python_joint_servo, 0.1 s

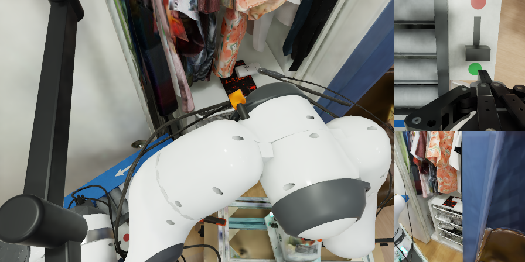R joints 86 23 18 -109 -12 129 -17, 608 135 177, 0 -1 -100, -61 79 0, 0. Camera 322 146 968, 1 -45 -89, -100 -2 0
arm.servo_j([1.500, 0.396, 0.314, -1.905, -0.203, 2.258, -0.295])
arm.gripper.move(0.000)

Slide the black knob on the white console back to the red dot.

arm.servo_j([1.505, 0.421, 0.312, -1.877, -0.207, 2.259, -0.291])
